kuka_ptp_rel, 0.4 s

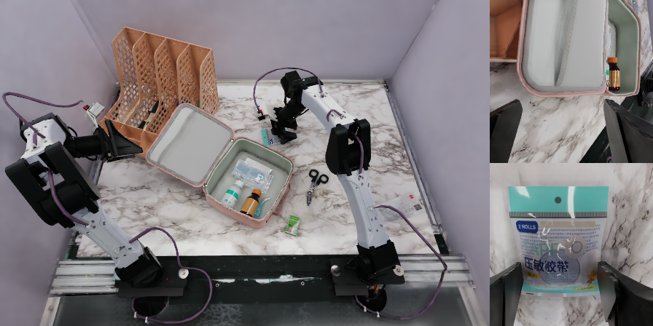R joints 19 153 141 -70 -26 -78, 487 -96 18, -4 46 -89, 99 13 3, 66. L joints 36 110 84 -74 66 43, 326 367 165, 46 -78 -42, -28 -58 77, 79. Camera -114 44 854, 49 -1 -87, -1 -100 0

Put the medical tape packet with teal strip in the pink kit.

R: PTP_REL {A1 3.31, A2 -18.75, A3 -16.52, A4 11.94, A5 5.12, A6 17.57}
R: GRIP(25.1)
L: GRIP(78.5)
